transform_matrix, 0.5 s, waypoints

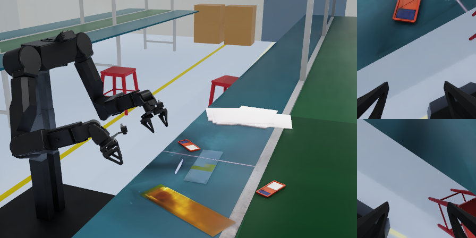R 596 -235 43, 57 17 -80, 52 -83 19, 83. L 594 156 43, 55 -18 -81, -44 -89 -11, 83. Base. Camera 1411 -1596 793, -36 87 -34, 93 38 0
right matrix: 0.637 0.521 0.568 0.596 0.526 -0.833 0.174 -0.235 0.564 0.188 -0.804 0.043; gripper: 0.083
left matrix: 0.706 -0.442 0.554 0.594 -0.420 -0.890 -0.175 0.156 0.570 -0.109 -0.814 0.043; gripper: 0.083
base: 0.000 0.000 0.000

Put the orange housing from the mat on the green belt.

right matrix: 0.493 0.854 0.166 0.634 0.847 -0.515 0.132 -0.218 0.198 0.075 -0.977 0.050; gripper: 0.084
left matrix: 0.756 -0.632 0.167 0.628 -0.615 -0.775 -0.148 0.078 0.223 0.009 -0.975 0.053
